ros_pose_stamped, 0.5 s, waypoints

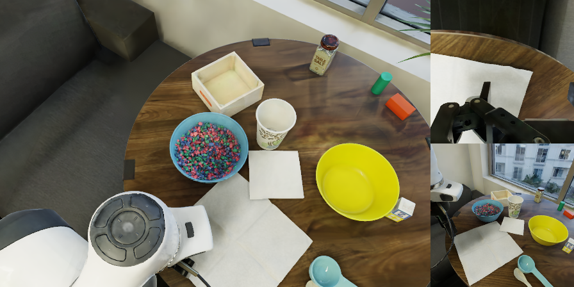R 378 92 81, 5 12 -99, -15 98 11, 87. Camera 353 -57 742, 35 29 -89, 65 -76 1
pose: {position: {x: 0.3780, y: 0.0923, z: 0.0806}, orientation: {x: -0.075, y: 0.995, z: 0.058, w: 0.028}}
gripper: {position: 0.0874}

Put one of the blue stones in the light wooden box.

pose: {position: {x: 0.5955, y: 0.1391, z: 0.1008}, orientation: {x: -0.131, y: 0.985, z: 0.006, w: 0.108}}
